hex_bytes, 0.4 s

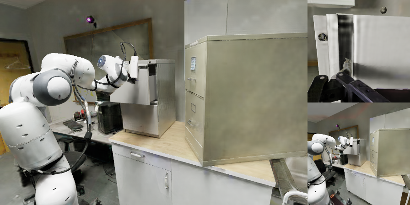R -114 63 1105, 47 28 84, -12 96 -25, 88. Camera 640, -1 24 97, 100 5 0

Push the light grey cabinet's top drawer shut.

7FC79F8FB800800800001
